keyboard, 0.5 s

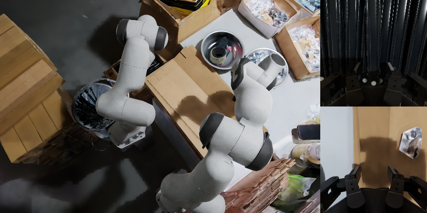R 420 1155 373, -20 96 -17, -74 -27 -62, 51. L -159 1478 686, 0 100 -1, 66 -1 -75, 46. Camera 1249, 0 96 26, 100 0 0

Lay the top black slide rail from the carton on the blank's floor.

L> a1 f4 x45
